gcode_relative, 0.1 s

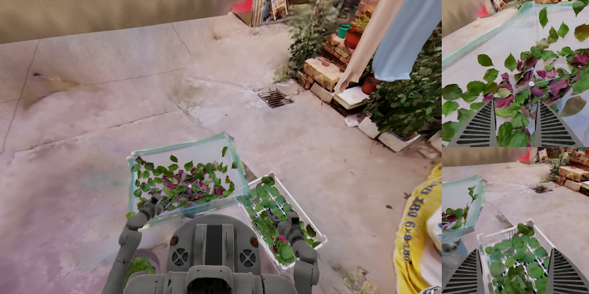R 392 -362 600, 83 5 -56, 5 -100 0, 119. L 524 303 514, 77 -22 -60, -46 -84 -28, 73. Camera -68 -20 1695, 64 -1 -77, 0 -100 1

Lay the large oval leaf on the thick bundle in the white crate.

T1 G91 G1 X-5.1 Y-20.7 Z-1.9 A-0.3 B2.2 C1.4 S118.7
T2 G91 G1 X13.6 Y15.6 Z-16.1 A3.3 B2.7 C-2.1 S73.3
